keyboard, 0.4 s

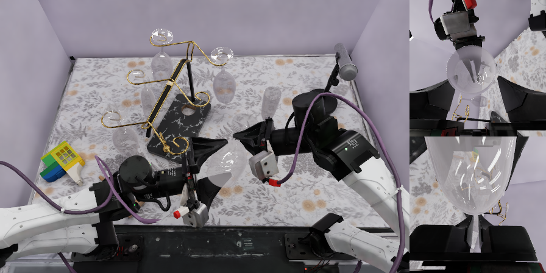R 64 632 375, -92 38 9, -30 -83 47, 9. L 28 614 308, 99 -7 15, 13 90 -42, 91. Camera 940, -2 85 52, 100 2 0

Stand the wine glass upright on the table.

R> x9 L> d11 r4 s3
